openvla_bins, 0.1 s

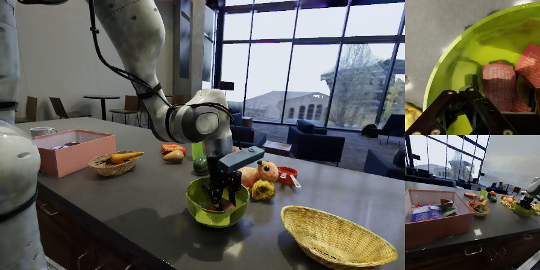R 71 215 591, 15 97 17, -80 22 -56, 52. Camera 382, 4 -97 -23

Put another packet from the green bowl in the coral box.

128 128 128 128 128 128 128
